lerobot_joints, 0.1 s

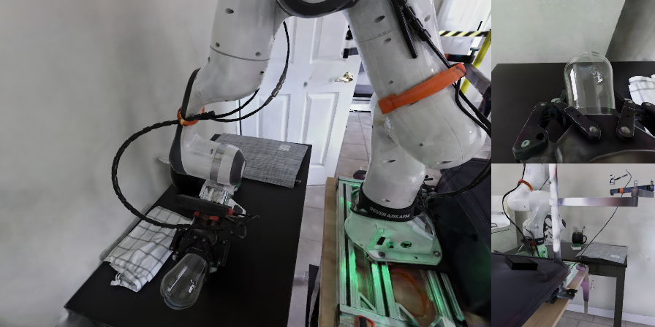R joints 15 30 -3 -137 95 123 15, 420 259 32, 2 85 -53, 100 -2 1, 81. Camera 177 513 572, 27 -78 -56, -95 -31 -3
{"j1.pos": 14.9, "j2.pos": 29.8, "j3.pos": -3.4, "j4.pos": -136.6, "j5.pos": 95.4, "j6.pos": 123.1, "j7.pos": 14.6, "grip.pos": 93}

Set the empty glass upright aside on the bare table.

{"j1.pos": 14.8, "j2.pos": 29.8, "j3.pos": -3.4, "j4.pos": -136.5, "j5.pos": 95.4, "j6.pos": 123.1, "j7.pos": 14.8, "grip.pos": 53}
